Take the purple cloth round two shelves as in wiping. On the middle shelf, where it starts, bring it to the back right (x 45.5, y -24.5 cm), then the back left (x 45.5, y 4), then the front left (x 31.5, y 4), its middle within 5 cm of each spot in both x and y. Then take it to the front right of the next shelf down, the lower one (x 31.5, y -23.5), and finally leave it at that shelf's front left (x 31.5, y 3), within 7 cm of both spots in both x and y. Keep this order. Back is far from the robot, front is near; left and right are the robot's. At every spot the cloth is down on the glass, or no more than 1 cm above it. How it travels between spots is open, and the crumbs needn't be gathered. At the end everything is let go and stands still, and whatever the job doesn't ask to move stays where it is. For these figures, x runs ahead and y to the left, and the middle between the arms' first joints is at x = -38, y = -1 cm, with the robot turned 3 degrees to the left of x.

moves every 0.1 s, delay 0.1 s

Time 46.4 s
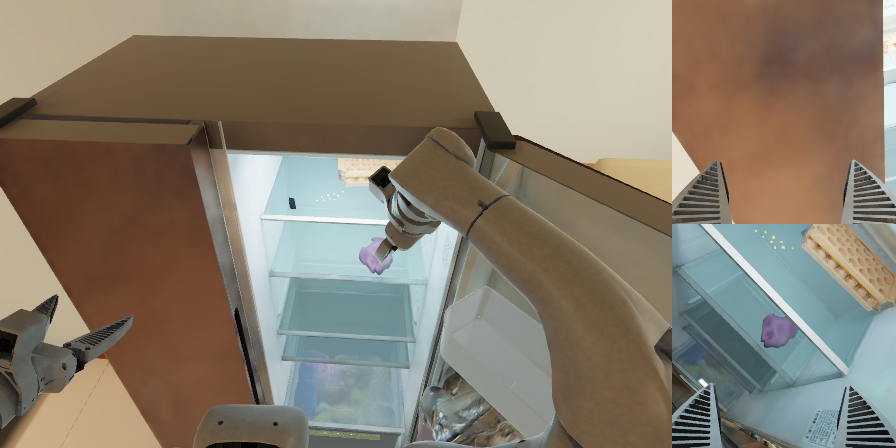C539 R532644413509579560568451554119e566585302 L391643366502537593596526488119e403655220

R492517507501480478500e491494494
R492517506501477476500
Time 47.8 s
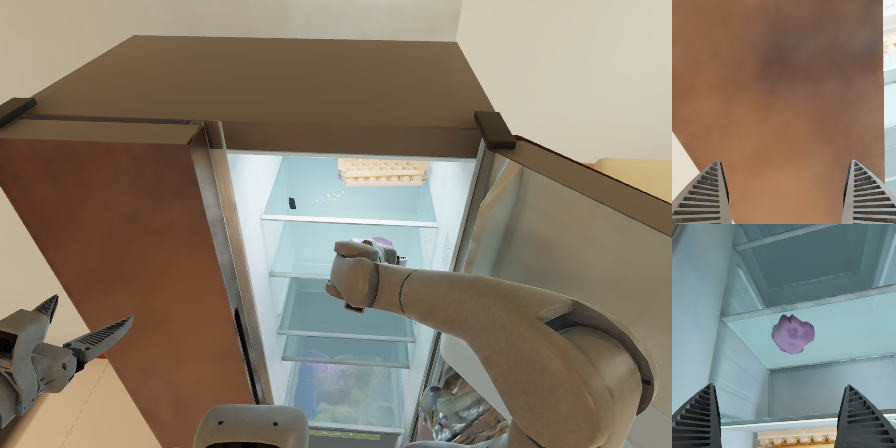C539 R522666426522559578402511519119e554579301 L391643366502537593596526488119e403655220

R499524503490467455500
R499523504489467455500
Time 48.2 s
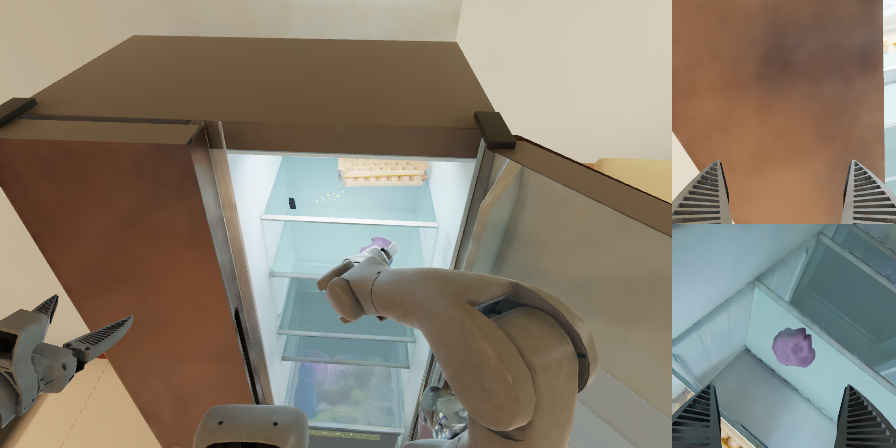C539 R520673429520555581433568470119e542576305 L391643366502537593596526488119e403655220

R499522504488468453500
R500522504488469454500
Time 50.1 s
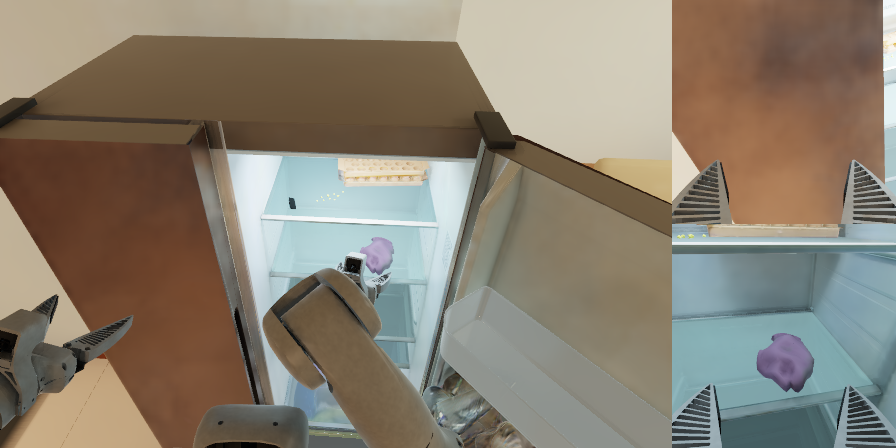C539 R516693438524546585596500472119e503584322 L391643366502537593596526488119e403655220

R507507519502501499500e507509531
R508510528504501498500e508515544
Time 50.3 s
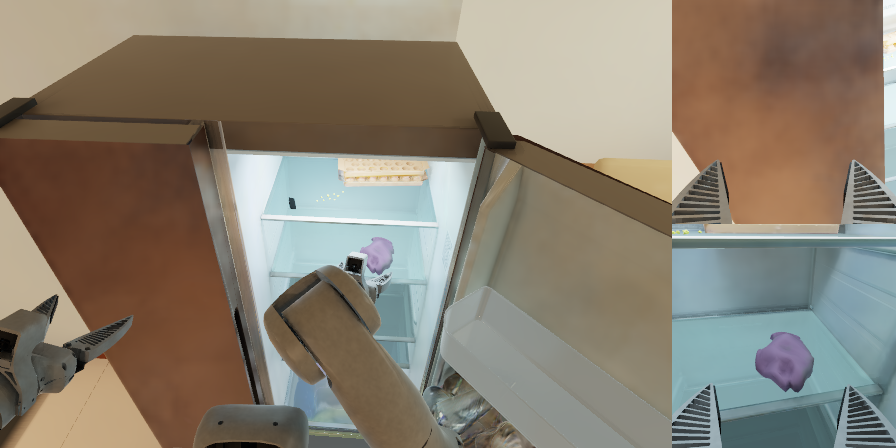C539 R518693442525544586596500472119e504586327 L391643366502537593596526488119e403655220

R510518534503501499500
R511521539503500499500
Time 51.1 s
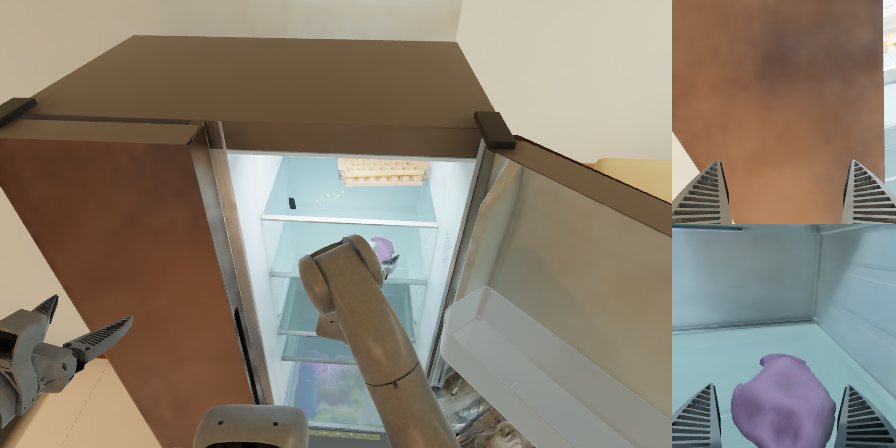C539 R527706471527537589595500470119e509604357 L391643366502537593596526488119e403655220

R503510515e516513517
R500508509e520509514
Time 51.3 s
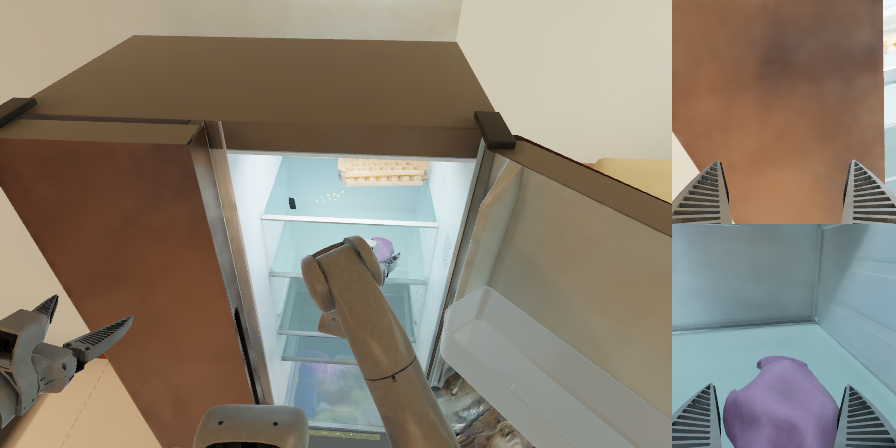C539 R527708474527536589596499471119e511607360 L391643366502537593596526488119e403655220

R503503504
R500501502
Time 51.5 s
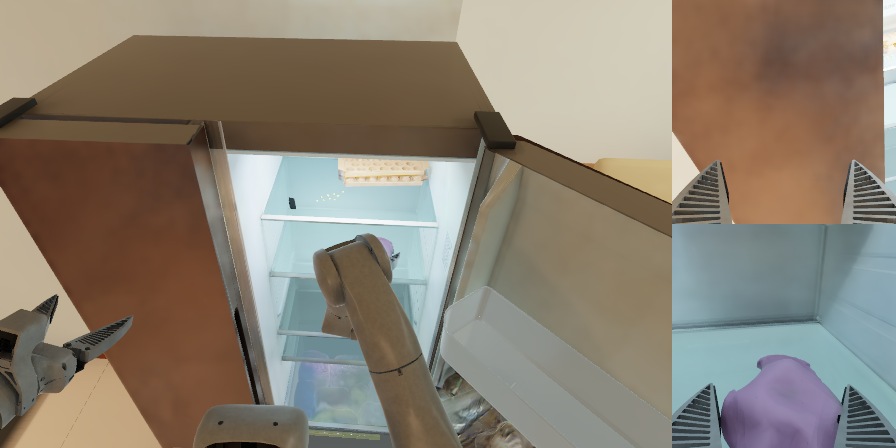C539 R528709475528536589595500470119e514608362 L391643366502537593596526488119e403655220

R498499501
hold
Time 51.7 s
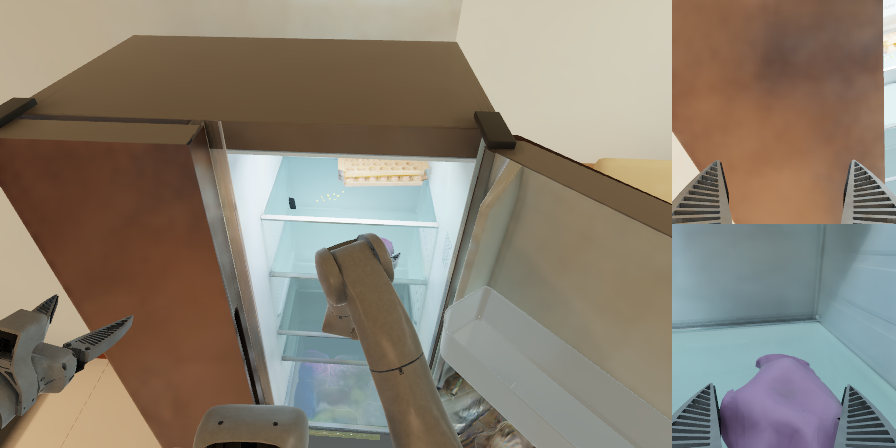C539 R528709475528536589595500470119e514608362 L391643366502537593596526488119e403655220

hold
hold
hold
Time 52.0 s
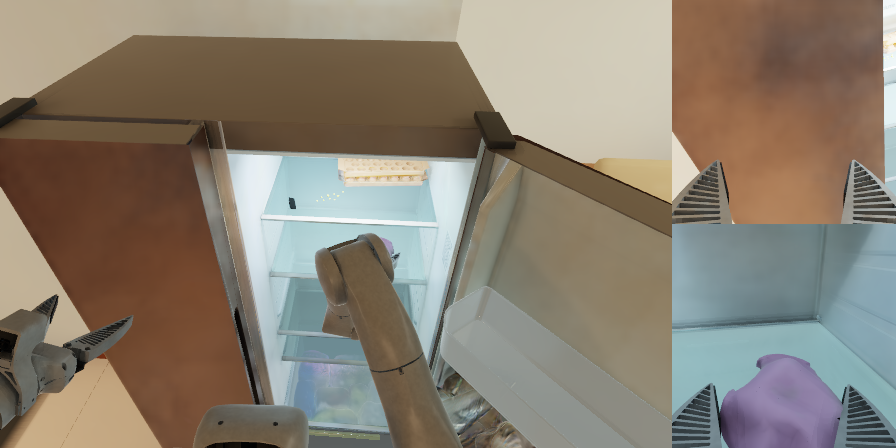C539 R528709475528536589596500470119e514608362 L391643366502537593596526488119e403655220

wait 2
R500500500500500500460
R500500500500500500460
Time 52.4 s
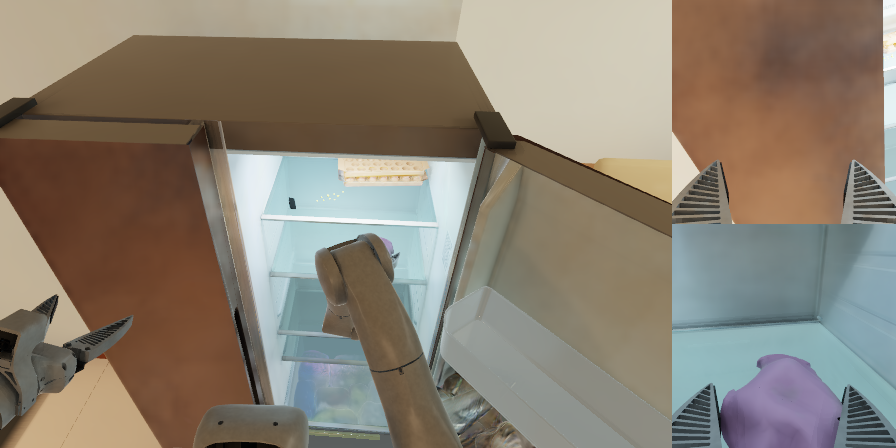C539 R528709475528536589596500470100e514608362 L391643366502537593596526488119e403655220

R500500500500500500460
R500500500500500500460
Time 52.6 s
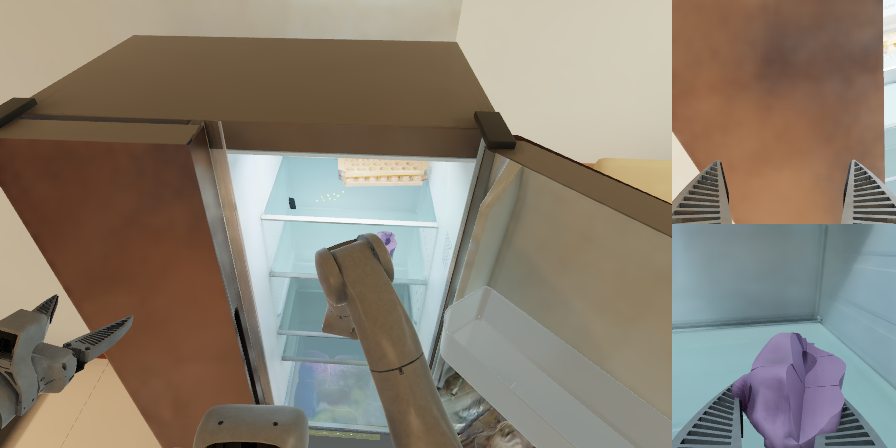C539 R528709475528536589596500470067e514608362 L391643366502537593596526488119e403655220

R500500500500500500460
R500500500500500500460
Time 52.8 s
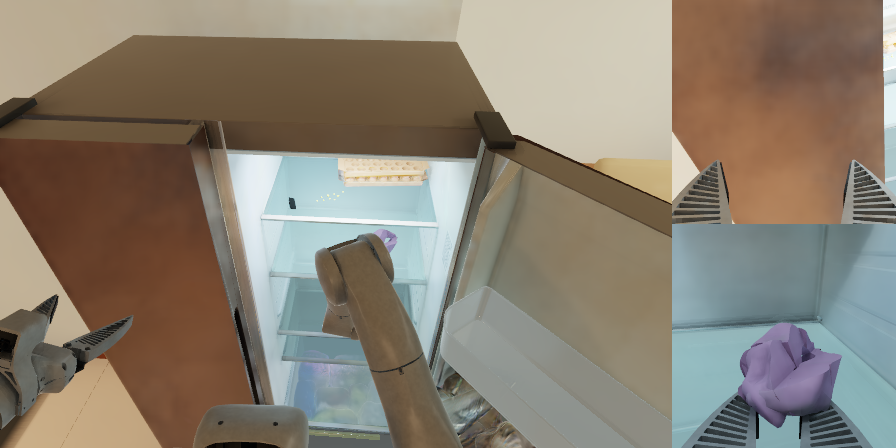C539 R528709475528536589596500470030e514608362 L391643366502537593596526488119e403655220

R500500500500500500471
R500500500500500500483
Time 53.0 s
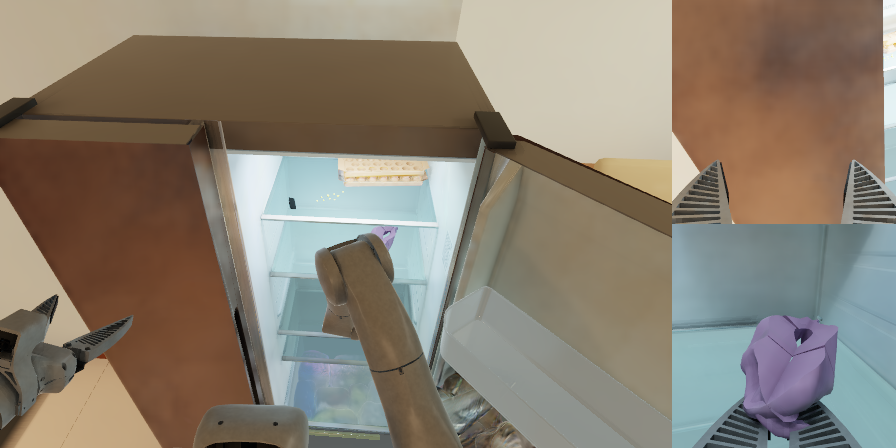C539 R528709475528536589596500470017e514608362 L391643366502537593596526488119e403655220

R500500500500500500483
R500500500500500500484
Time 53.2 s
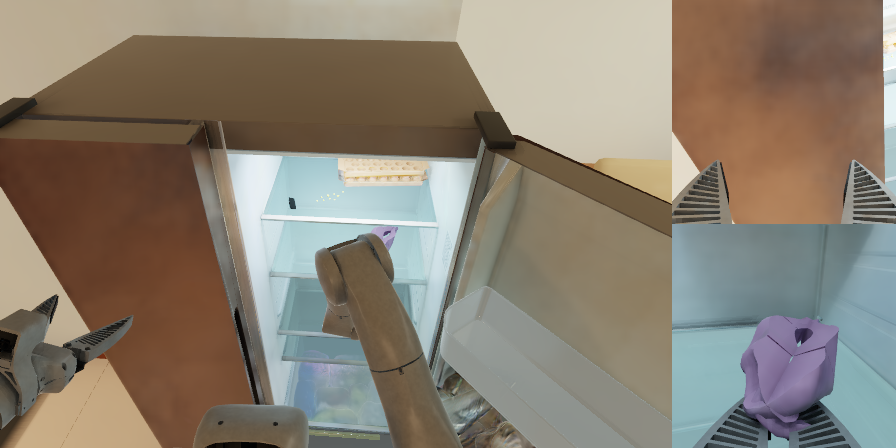C539 R528709475528536589596500470017e514608362 L391643366502537593596526488119e403655220

hold
hold
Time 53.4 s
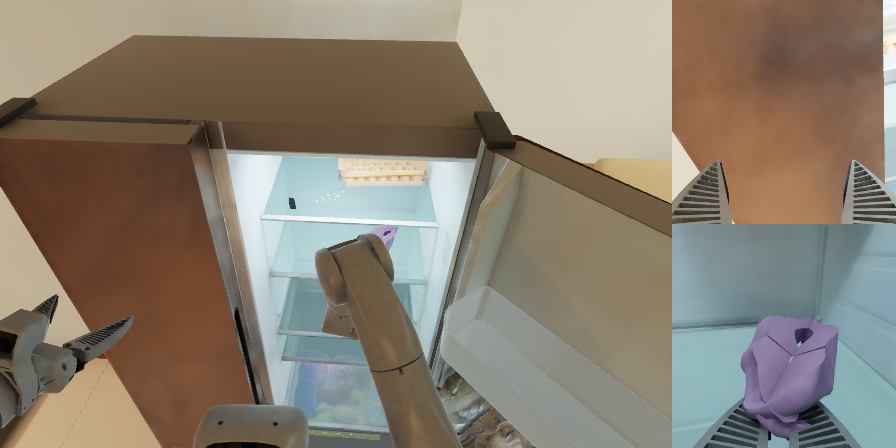C539 R528709475528536589596500470017e514608362 L391643366502537593596526488119e403655220

hold
hold
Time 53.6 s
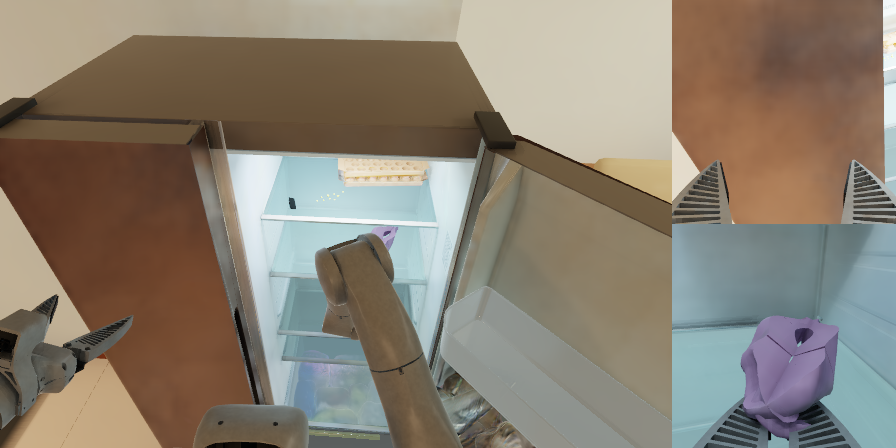C539 R528709475528536589596500470017e514608362 L391643366502537593596526488119e403655220

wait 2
R500500500500500500523
R500500500500500500523
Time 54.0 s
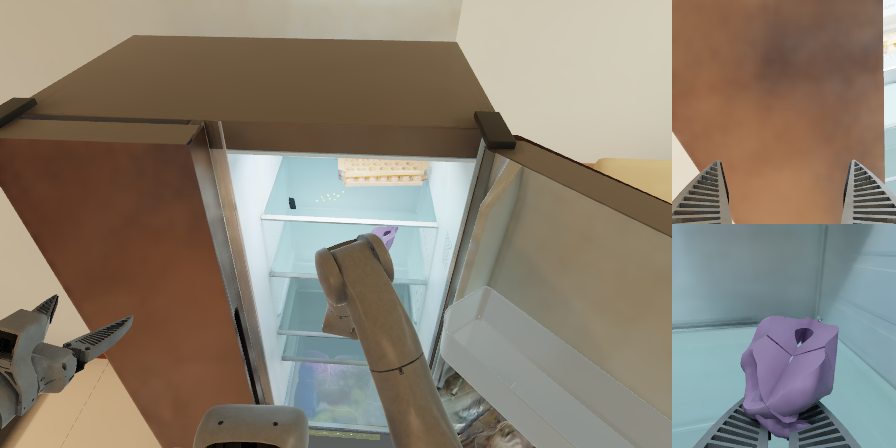C539 R528709475528536589596500470018e514608362 L391643366502537593596526488119e403655220

R500500500500500500519
hold
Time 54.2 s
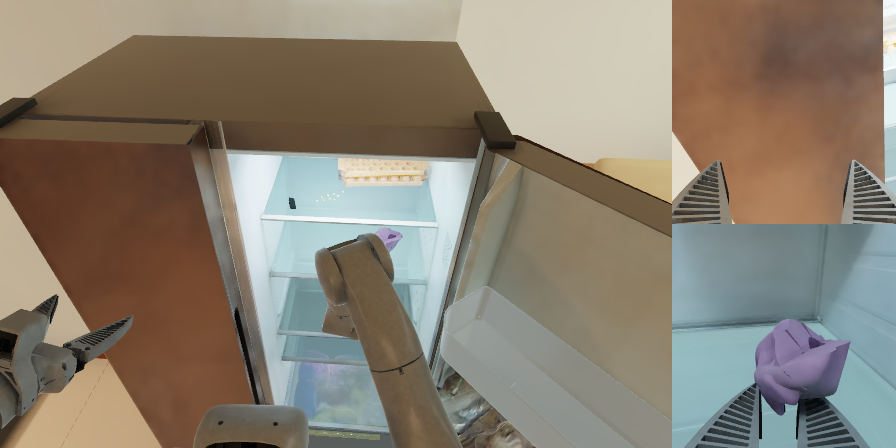C539 R528709475528536589596500470038e514608362 L391643366502537593596526488119e403655220

hold
hold
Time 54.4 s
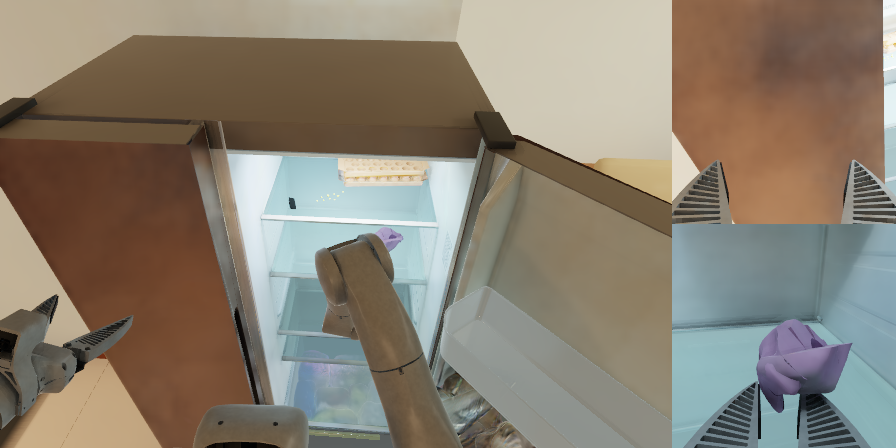C539 R528709475528536589596500470038e514608362 L391643366502537593596526488119e403655220

hold
R500500500500500500528
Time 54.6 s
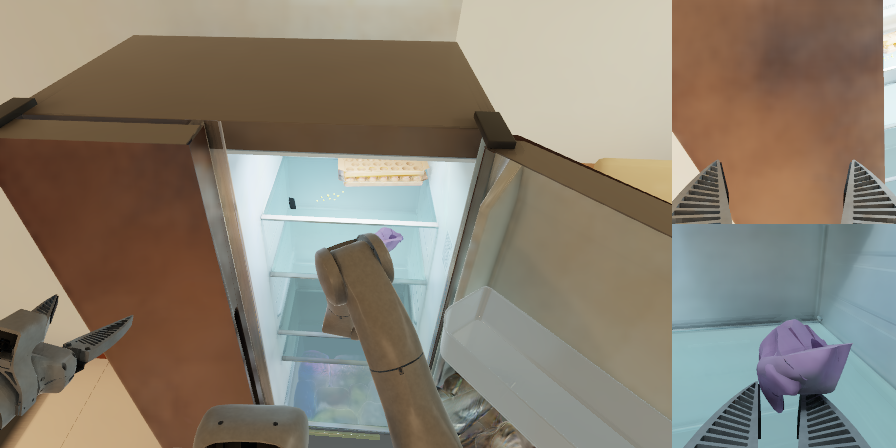C539 R528709475528536589596500470038e514608362 L391643366502537593596526488119e403655220

R500500500500500500528
R500500500500500500514
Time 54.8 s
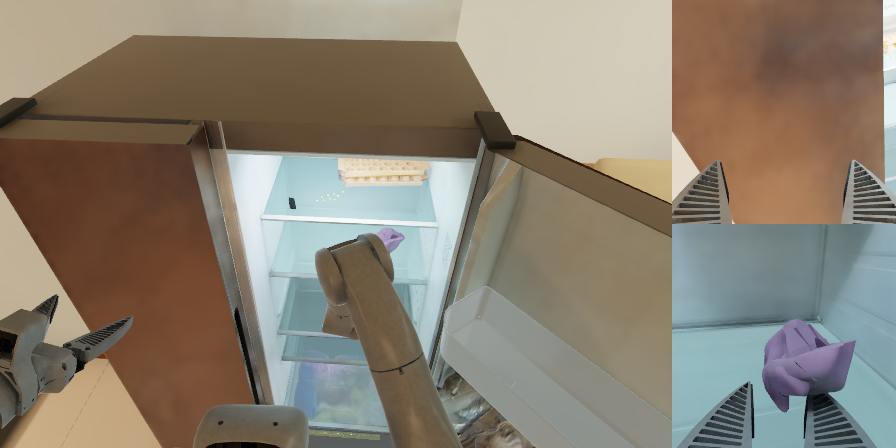C539 R528709475528536589596500470064e514608362 L391643366502537593596526488119e403655220

hold
hold
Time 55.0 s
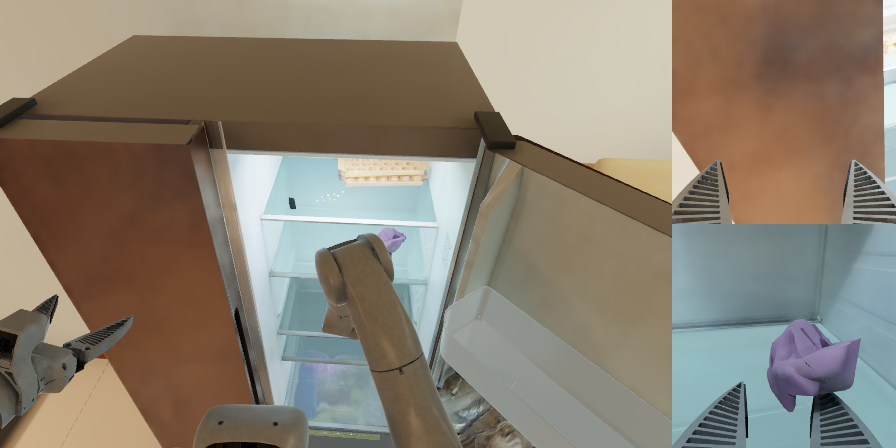C539 R528709475528536589596500470065e514608362 L391643366502537593596526488119e403655220

hold
hold
R500500500500500500528
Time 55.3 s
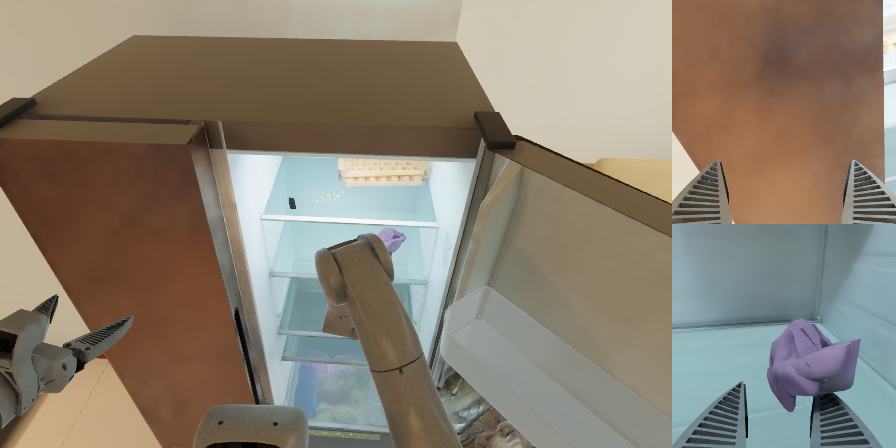C539 R528709475528536589596500470065e514608362 L391643366502537593596526488119e403655220

R500500500500500500528
R500500500500500500514
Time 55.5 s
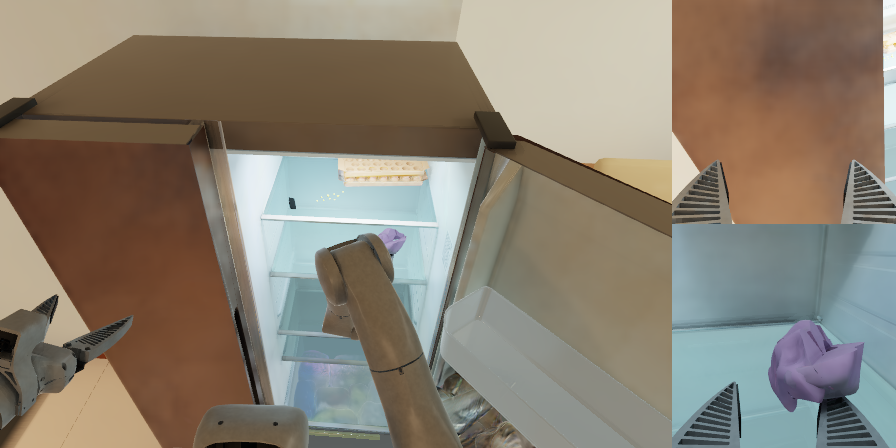C539 R528709475528536589596500470091e514608362 L391643366502537593596526488119e403655220

hold
hold
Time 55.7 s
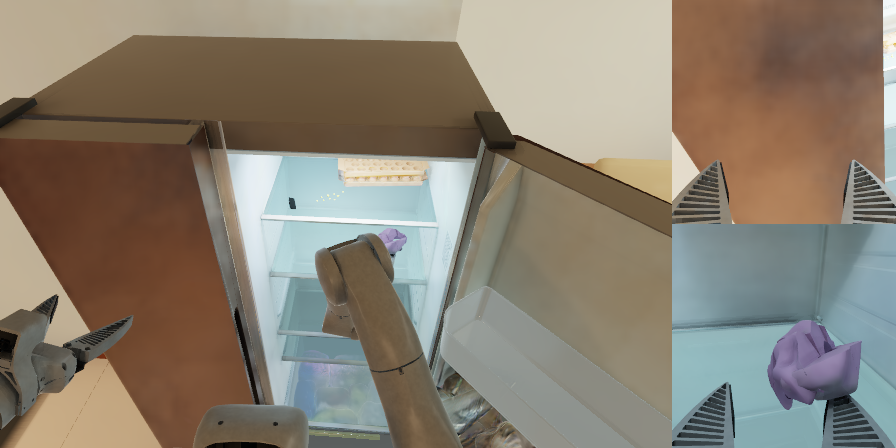C539 R528709475528536589596500470092e514608362 L391643366502537593596526488119e403655220

hold
hold
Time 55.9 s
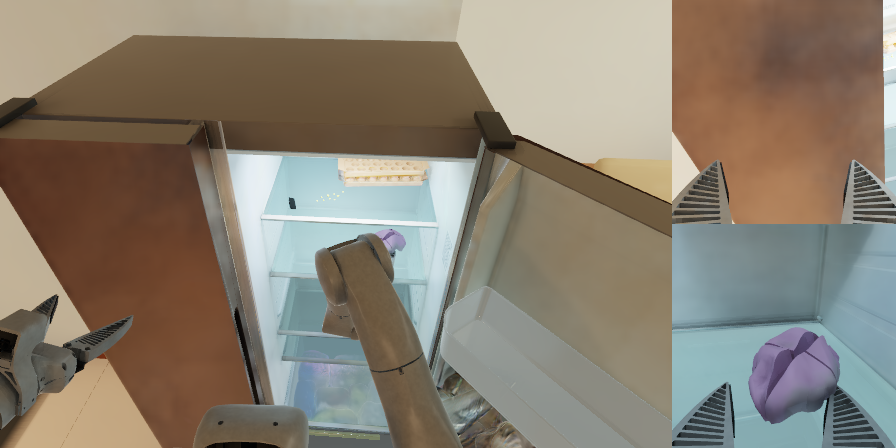C539 R528709475528536589596500470092e514608362 L391643366502537593596526488119e403655220

R500500500500500500528
R500500500500500500528
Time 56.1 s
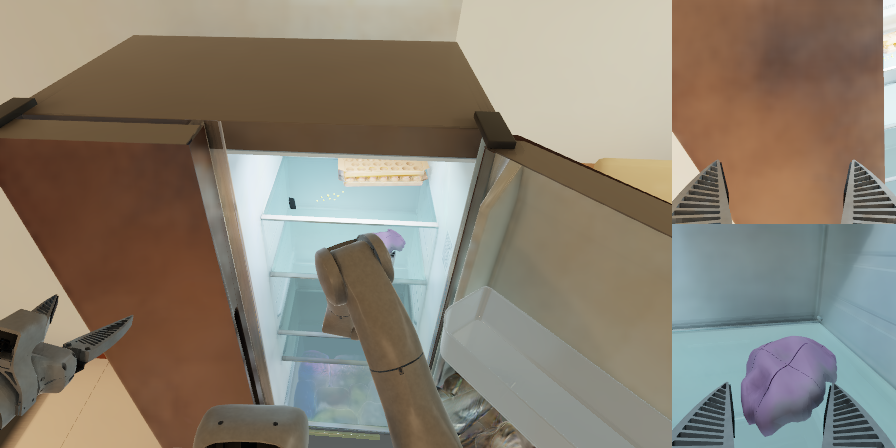C539 R528709475528536589596500470099e514608362 L391643366502537593596526488119e403655220

R500500500500500500514
hold
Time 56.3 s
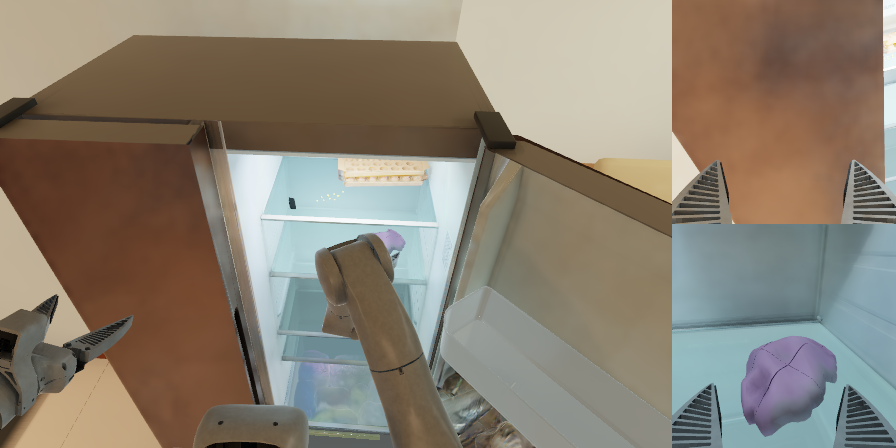C539 R528709475528536589596500470118e514608362 L391643366502537593596526488119e403655220

hold
hold
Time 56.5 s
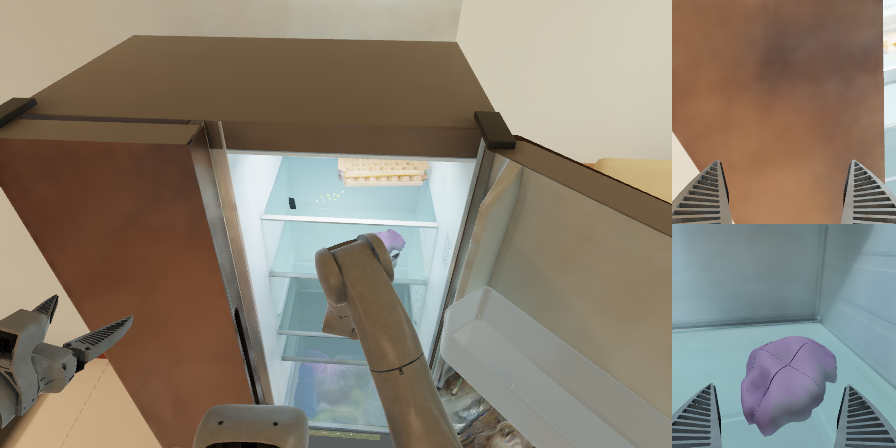C539 R528709475528536589596500470119e514608362 L391643366502537593596526488119e403655220

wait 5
R501500503500504500500
R502499506501507500500
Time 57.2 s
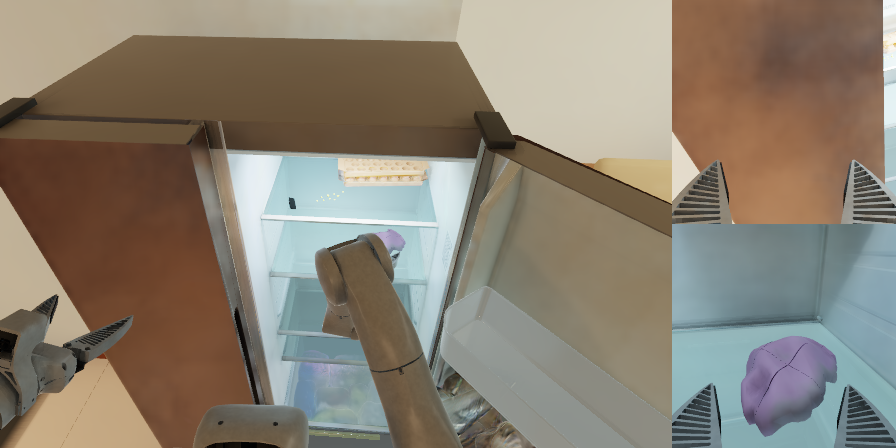C539 R528709475529536589595500469119e514608362 L391643366502537593596526488119e403655220

R503501510501514500500e494514508
R506501513500519500500e491521511
